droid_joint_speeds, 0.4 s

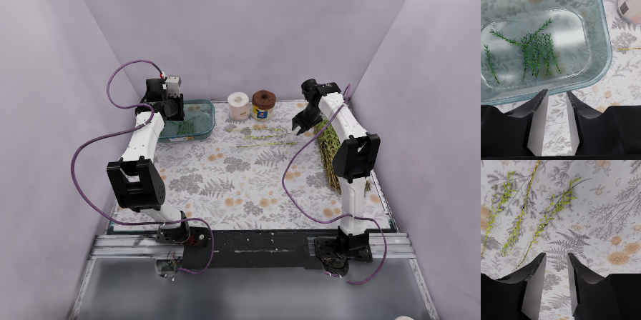R joints 17 132 131 -76 2 68, 460 -137 124, 23 3 -97, -76 -63 -20, 26. L joints 10 91 82 -31 8 7, 436 360 214, 77 -1 -64, -1 -100 0, 22. Camera -145 41 850, 51 7 -86, 9 -100 -3

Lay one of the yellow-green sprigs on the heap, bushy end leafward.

[0.22, 0.31, 0.07, 0.16, -0.06, 0.91, 0.71, -0.34, -0.58, -0.50, 0.01, -0.13, -0.12, 0.75]
